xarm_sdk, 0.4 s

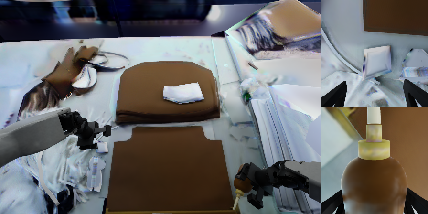R 247 -285 85, 2 25 -97, 56 80 21, 66. L 411 370 103, 2 -10 -99, -99 -11 -1, 71. Base. Head 0 58. Camera 154 61 812, 53 1 -85, 1 -100 -1
right.set_servo_cartesian([247.4, -284.7, 85.3, 167.6, -7.1, 146.5])
right.set_gripper_position(622)
left.set_servo_cartesian([410.7, 370.2, 102.9, -179.7, -6.0, -83.9])
left.set_gripper_position(666)
base.move(0.0, 0.0, 0.0)
head.move(0.0, 57.7)

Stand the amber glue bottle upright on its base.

right.set_servo_cartesian([247.2, -271.4, 96.3, 157.2, -11.1, 136.5])
right.set_gripper_position(240)
left.set_servo_cartesian([410.9, 370.2, 103.0, -179.6, -6.0, -83.9])
left.set_gripper_position(677)
